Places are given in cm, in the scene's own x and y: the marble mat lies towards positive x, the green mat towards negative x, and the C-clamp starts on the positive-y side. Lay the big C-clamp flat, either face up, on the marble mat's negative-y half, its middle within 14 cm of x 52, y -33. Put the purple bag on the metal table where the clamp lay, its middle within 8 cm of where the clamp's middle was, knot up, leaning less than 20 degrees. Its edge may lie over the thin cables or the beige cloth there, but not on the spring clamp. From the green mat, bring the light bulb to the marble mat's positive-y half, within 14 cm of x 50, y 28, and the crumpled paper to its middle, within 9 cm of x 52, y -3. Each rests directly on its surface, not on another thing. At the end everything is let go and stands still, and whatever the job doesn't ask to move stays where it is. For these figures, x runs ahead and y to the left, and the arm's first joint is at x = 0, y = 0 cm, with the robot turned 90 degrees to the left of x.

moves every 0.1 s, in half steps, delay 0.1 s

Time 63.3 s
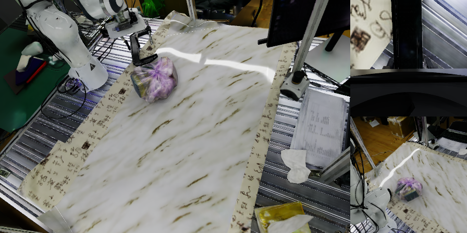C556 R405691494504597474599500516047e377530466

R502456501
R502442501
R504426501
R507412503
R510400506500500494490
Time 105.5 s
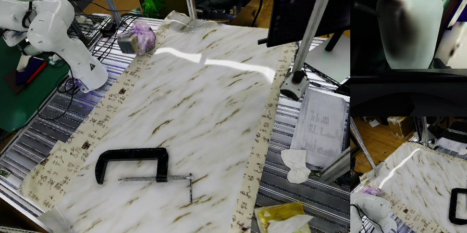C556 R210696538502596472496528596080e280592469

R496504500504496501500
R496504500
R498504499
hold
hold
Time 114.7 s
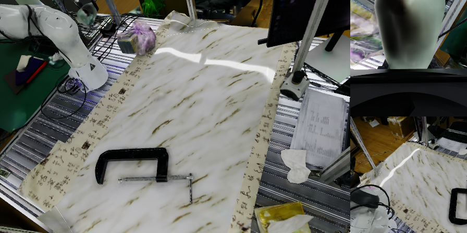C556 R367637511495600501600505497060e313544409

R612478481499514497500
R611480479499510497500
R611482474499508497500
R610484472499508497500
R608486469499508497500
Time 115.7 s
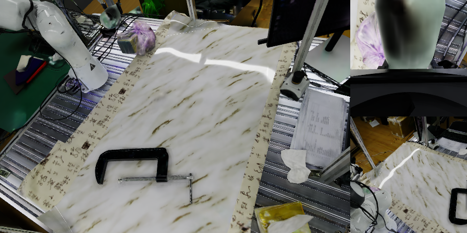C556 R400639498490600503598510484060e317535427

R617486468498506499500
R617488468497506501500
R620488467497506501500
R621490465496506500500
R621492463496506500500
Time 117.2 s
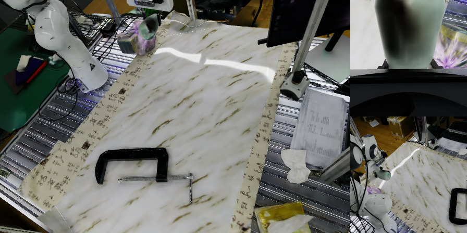C556 R447648476481598507594520472060e360523445

R624494451
R625494450497504501500
R623494449495504502500
R620492450495504502500
R618498449496504505500
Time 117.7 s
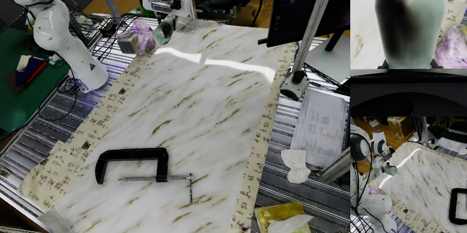C556 R464652468480598509593522469060e377526446

R616504450496504505500
R614508450496504505500
R606522453497504503500
R601534455
R593542459497502503500
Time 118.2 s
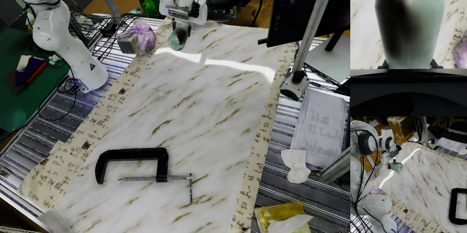C556 R479659461477597510591525466060e393532447

R582550465
R575554471498502499500
R564556480
R555550485
R547526488
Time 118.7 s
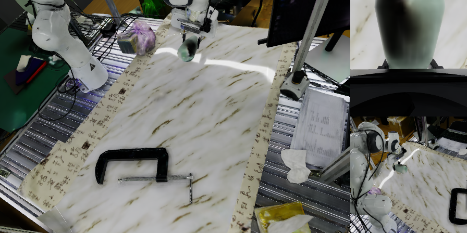C556 R486674457474596510589528464060e407540447

R542516491
R542508492
R539502494
R539502494
R538500495
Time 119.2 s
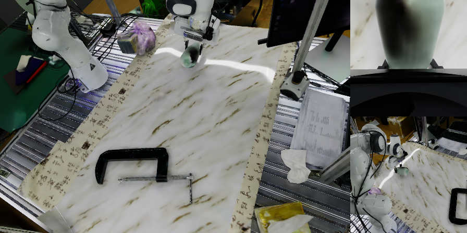C556 R487682456473596509589528464060e412545447

R538498495
R538492495
R538490495
R537490497
R537490497
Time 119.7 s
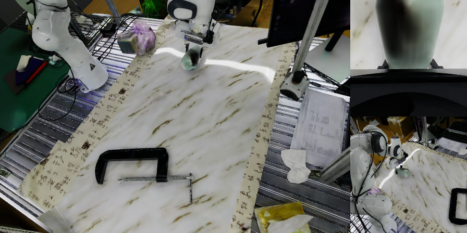C556 R487686456473596509589528464060e414547447

R537490497e510508480
R537486497e508506479
R537486497
R537486497
R537486497
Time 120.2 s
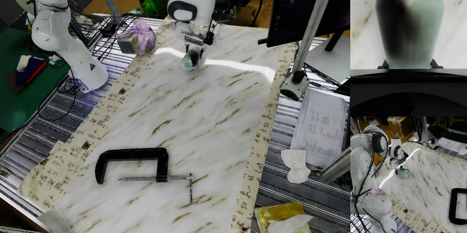C556 R487687456474596510589528464060e415548447

R537486497
R537486497
R532486495
R521486495
R510488495
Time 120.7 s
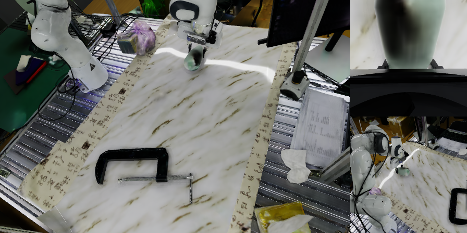C556 R491687456476597510590526465060e416548445

R500492500
R495494502
R492496503
R493496502
R492496499
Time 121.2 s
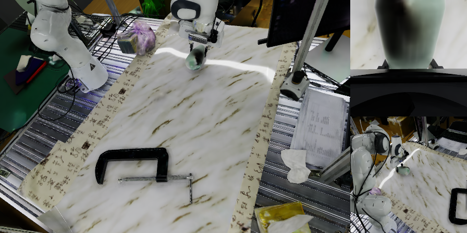C556 R493686456477597510590525464060e416549445

R492496499
R494496500
R496496499
R496496499
R496496499
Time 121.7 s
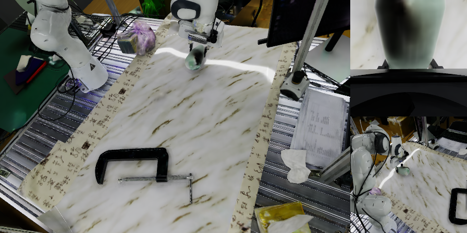C556 R492686456476597510590526464060e416549445

R498496499
R498496499
R498496499
R498496499
R498498499
hold
R496500499499500502522
R496500499499500502522
R498500499500500500513
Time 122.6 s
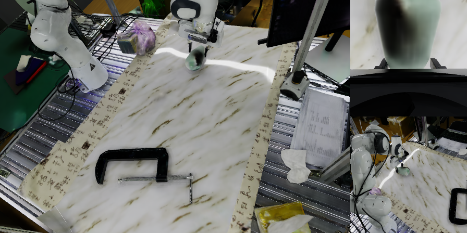C556 R492685456476597510590526464074e415548445

hold
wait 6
R512454496
R524408492
R516362498499496497500
R503332503499494497500
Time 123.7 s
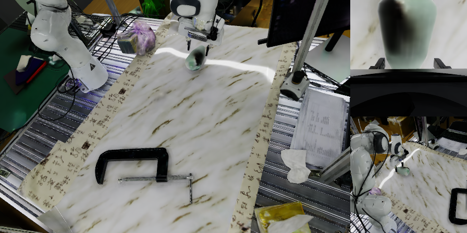C556 R493680455476597510590525464080e413546445

R469348518498492495500
R439376530498490495500
R412422539497490497500
R400454543496492499500
R422478530498494499500
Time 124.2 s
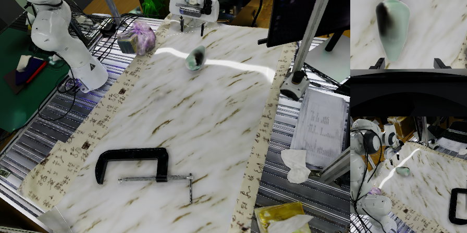C556 R488655459480598508592522468080e397534446

R429484528497494497500
R433486530498494495500
R450490524498496495500
R443484530498496493500
R438480534498496493500
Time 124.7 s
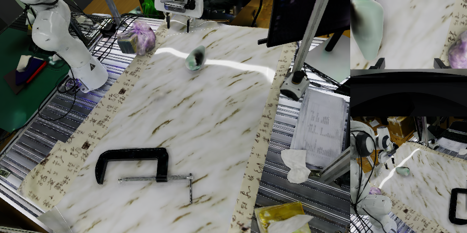C556 R474653464479598506593522471080e385528446

R451482526498496493500
R443480531498496493500
R437478536499494491500
R453482527500496494500
R445478532501496492500
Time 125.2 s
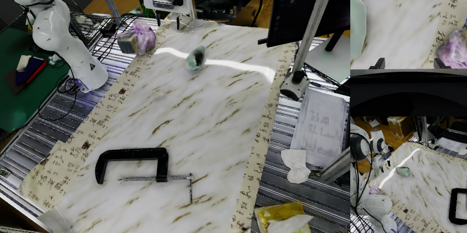C556 R463650469481598504594520474080e375525447

R439476536501496492500
R454480531503498493500
R444476538503498493500
R437474542503496493500
R451478537505498493500
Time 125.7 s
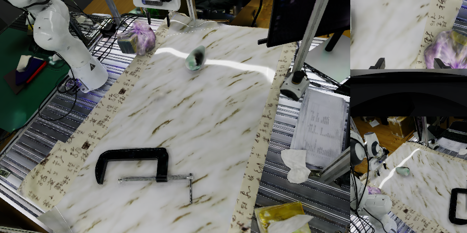C556 R452648474483598502596517477080e364524447

R443476542505498493500
R435474546505498491500
R451478539505498493500
R443474542505498493500
R436472544505498493500
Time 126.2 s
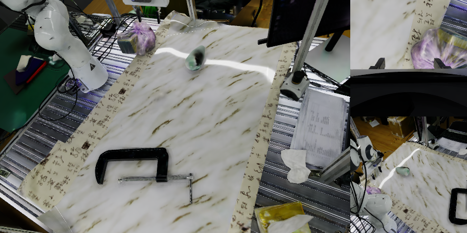C556 R441646479485599500597515480080e353523445

R451476539505498493500
R441472541505498493500
R431470544505496493500
R447472537504498495500
R437470540504498495500
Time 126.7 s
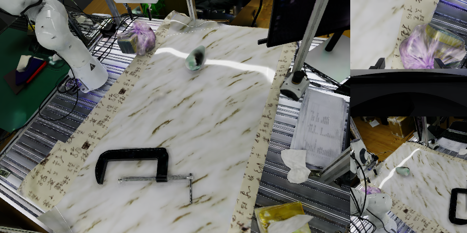C556 R431644484488599500598512482080e341525443

R430468543504496495500
R442472538
R435470541503496497500
R427468545504496495500
R442472538
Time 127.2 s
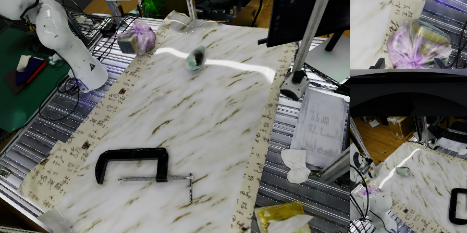C556 R420641490490600499598509485080e331527439

R435472541504498495500
R428470543504496495500
R415468548504496495500
R406466554504494495500
R430470542504496495500
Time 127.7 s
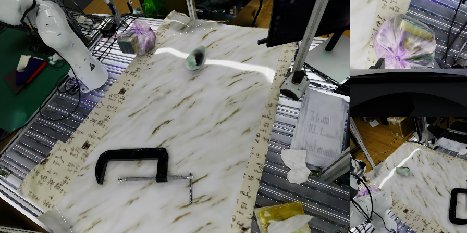C556 R408639496492600499599507487080e322532433

R430472542504496495500
R426474542506496496500
R415476548505494498500e449542459
R404476553504492495500e451544455
R403478552504492495500
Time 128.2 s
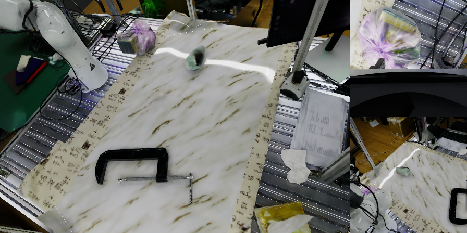C556 R395637502495600499599505490080e315537425

R401480552505492493500
R398482546504492495500
R395484543504492495500
R394486536503490497500
R391486533505486498500
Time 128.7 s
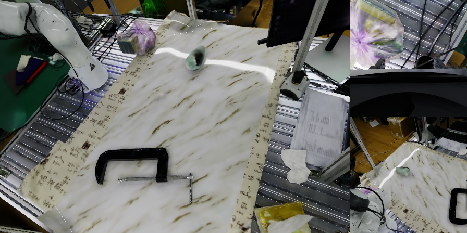C556 R379636509499600498600501495080e311542417

R390486528504482500500
R387484525504478500500
R386484518504474501500
R383484515506472502500
R382482510505470504500e500540438
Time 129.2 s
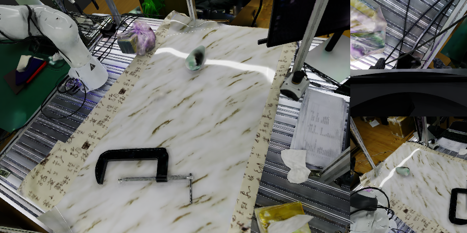C556 R362637512501600498600499506080e311547407

R380482505505470504500e502540439
R381482497504470501500
R382480495504468501500
R380480488504468501500
R380480483503470503500
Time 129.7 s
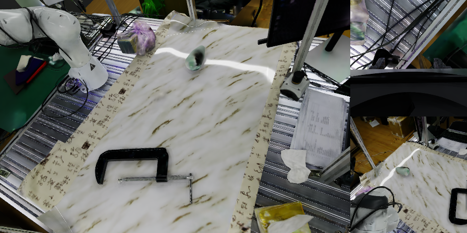C556 R344637510502600498597499523080e315551397

R380482477503474503500
R380482471502476505500
R383484465502482505500
R385484460503486503500
R386486456503490503500e520556443
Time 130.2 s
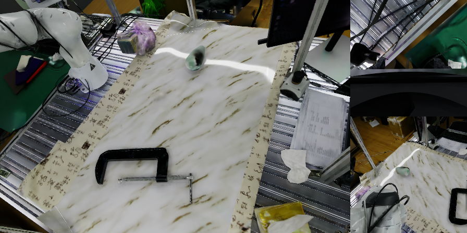C556 R327636505502600498593499536080e321556387

R384488455503494503500
R384498466503494503500
R384508479503496503500
R384520496503496503500
R386530507500496504500
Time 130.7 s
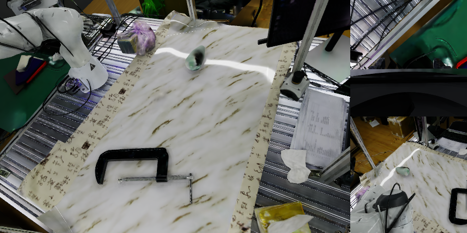C556 R311638498502600500593498537080e325562381

R386536522500496504500
R386542533498496506500
R385548541495496509500
R383552547492496510500
R382554549491496512500
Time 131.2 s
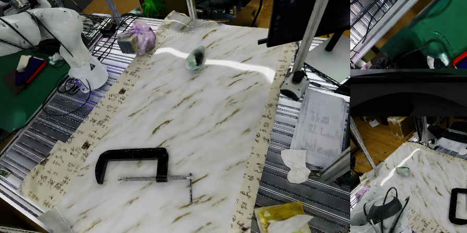C556 R298646501505600504592493538080e319563384

R381556548490496513500
R380558544490496513500
R381560542490496513500
R383562541490496513500
R386564539492496514500
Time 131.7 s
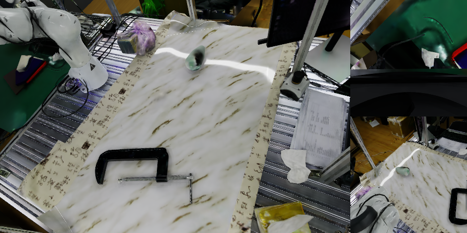C556 R287658510506600503592493538080e306559397

R391568537492496514500e447486593
R395572534494496515500e448494589
R398574531494496515500
R404570527494496515500
R413550520494496515500
